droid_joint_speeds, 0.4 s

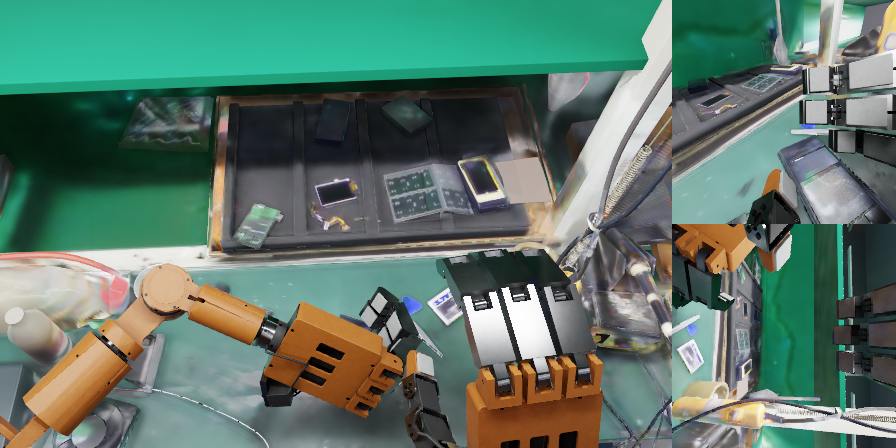R joints 87 -77 -137 -103 33 -63 -51, 303 -122 319, 73 23 -65, -58 71 -40, 85, tips -132 -41 141, -189 -138 129, -164 -167 129, -139 -192 114. L joints -125 -80 -42 75 -98 -72 -39, 415 -19 77, 86 -1 -52, 16 -95 27, 35, tips -130 58 131, -157 125 115, -102 125 123, -78 149 112. Camera 66 14 938, 54 -3 -84, -6 -100 0

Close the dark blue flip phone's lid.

[0.00, 0.00, 0.00, 0.00, 0.00, 0.00, 0.00, 0.27, 0.000, 0.000, 0.000, 0.000, 0.000, 0.000, 0.000, 0.000, 0.000, 0.000, 0.000, 0.000, 0.09, -0.09, -0.02, -0.23, 0.06, -0.01, 0.25, 0.72, 0.000, 0.000, 0.000, 0.000, 0.000, 0.000, 0.000, 0.000, 0.000, 0.000, 0.000, 0.000]
